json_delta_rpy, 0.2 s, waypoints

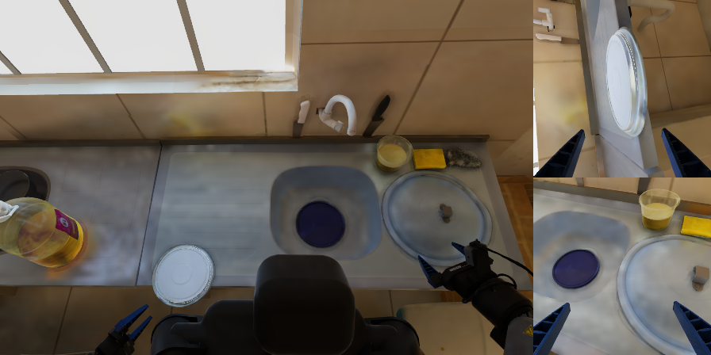R 241 -413 305, 75 32 -58, 36 -93 -3, 101. L 87 393 185, 79 -52 -33, -31 14 -94, 72. Camera -1 0 1213, 46 5 -89, 2 -100 -4

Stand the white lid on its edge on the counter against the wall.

{"left": {"position": {"x": -0.2, "y": -0.3, "z": -13.2}, "rotation": {"roll": 1.6, "pitch": -1.9, "yaw": -0.5}}}
